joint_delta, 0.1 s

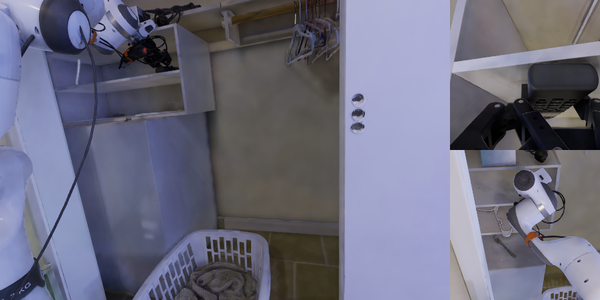R joints 147 -20 -101 -81 -50 125 42, 668 341 1019, 73 14 -67, -19 98 0, 50. Camera 63 -589 835, 69 69 -20, 69 -72 -10

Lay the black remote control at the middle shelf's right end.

R498500501498497501504459
